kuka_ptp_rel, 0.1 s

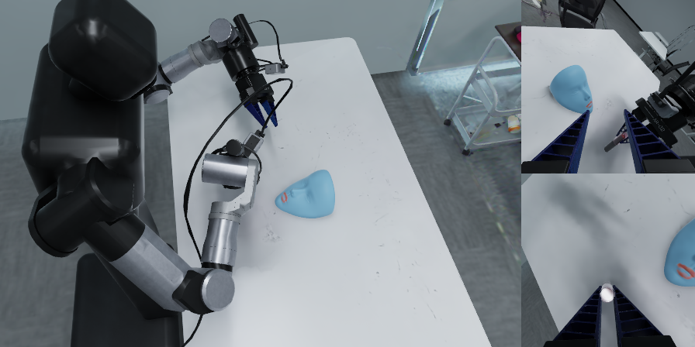R joints -42 -31 50 -118 -48 72 -66, 290 76 119, 15 61 -78, 78 -56 -28, 17. L joints -15 26 20 -105 87 89 112, 384 146 226, 33 -86 -38, -65 -50 57, 52. Camera 230 -629 1144, 9 55 -83, 99 -16 0

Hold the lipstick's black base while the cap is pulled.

R: PTP_REL {A1 1.95, A2 -2.04, A3 -2.68, A4 0.41, A5 -4.51, A6 -2.30, A7 -1.63}
R: GRIP(0.0)
L: PTP_REL {A1 -0.11, A2 0.20, A3 -1.19, A4 0.67, A5 0.73, A6 -0.40, A7 0.81}
L: GRIP(51.9)
